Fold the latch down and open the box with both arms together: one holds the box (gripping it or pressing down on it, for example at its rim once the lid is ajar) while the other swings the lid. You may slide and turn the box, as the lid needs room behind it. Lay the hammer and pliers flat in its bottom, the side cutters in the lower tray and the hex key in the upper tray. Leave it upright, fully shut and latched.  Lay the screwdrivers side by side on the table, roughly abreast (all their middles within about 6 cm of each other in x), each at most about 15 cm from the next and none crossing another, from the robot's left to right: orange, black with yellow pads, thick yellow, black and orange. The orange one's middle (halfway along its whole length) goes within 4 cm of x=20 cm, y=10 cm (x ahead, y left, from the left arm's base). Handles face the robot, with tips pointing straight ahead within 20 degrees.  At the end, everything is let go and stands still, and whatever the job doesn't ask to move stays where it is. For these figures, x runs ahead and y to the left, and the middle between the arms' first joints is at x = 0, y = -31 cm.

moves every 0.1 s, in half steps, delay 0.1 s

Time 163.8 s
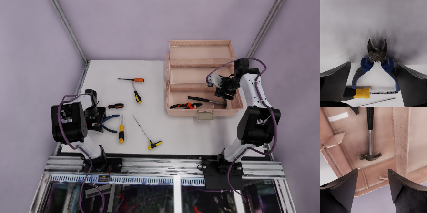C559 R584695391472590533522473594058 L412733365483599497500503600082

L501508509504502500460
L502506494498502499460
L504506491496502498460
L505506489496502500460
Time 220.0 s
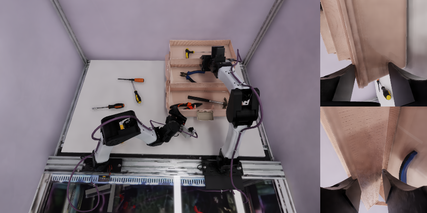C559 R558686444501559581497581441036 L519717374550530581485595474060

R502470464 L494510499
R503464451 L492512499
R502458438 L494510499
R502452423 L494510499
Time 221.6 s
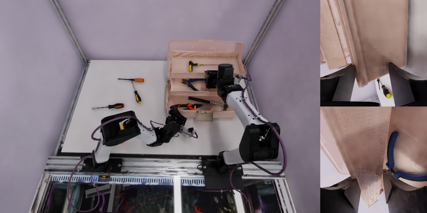C559 R559678407502554584496584446038 L518717374549530582485595474061

R496538422488496497490 L497510501
R496540429488498497490 L497510501
R496540438488498497490 L497510501
R497538446488498497490 L497510501
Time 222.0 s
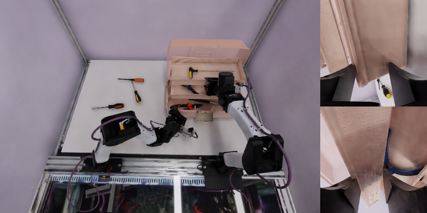C559 R559681400501554584496584446038 L518717374549530582485595474061

R498538454488498497490 L496488498
R498536458488498497490 L493466495
R497532466488498497490 L479458472
R498528473488498497490 L470450448
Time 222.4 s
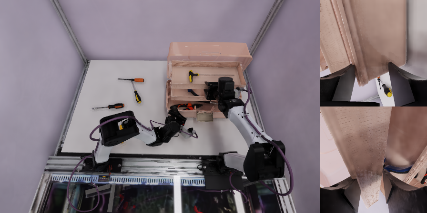C559 R559684396501554584496584447038 L517716373548533581481594473061

R499522478488498497490 L472426453501500492479
R498522480488498497490 L483398463504500486479
R498522480488498497490 L493384480503500482484
R498522480488498497490 L501364498505500478475
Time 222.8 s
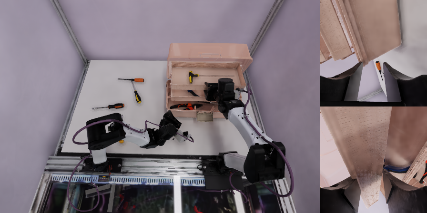C559 R558684395501554584496584447038 L509713367544540580472591470041

R500522480488498497490 L509344508508500471477
R500522480488498497490 L515332515510502467483
R499520482488498497490 L531352515510504465500
R498520484488498497490 L537368516511504463500
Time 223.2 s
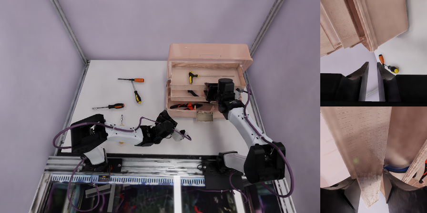C559 R558684395501554584496584446038 L504704366542544579469589468017

R500518485488498497490 L540366528516510463489
R499516487490498498490 L543350542518514462489
R499512491493498497490 L546346541520514458493
R500508496 L550348530521512455500
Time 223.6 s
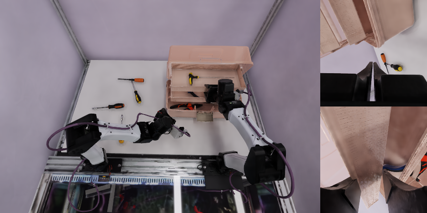C559 R558686393501557582496582443037 L503700369542546578467588467003

L553366514521510457500
R500500504 L549356523522514457500
R499498506 L549356523522512457500
R501496509 L547356522522512457500
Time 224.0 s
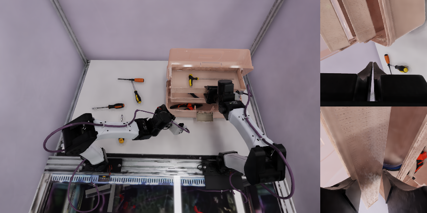C559 R558687392501559581496581441036 L503696371545545577467589468003

R501496509 L545362517521508457500
R501496509 L544366514521508457500
R501496509 L549352538526516454496
R501496509 L548352540527514453500
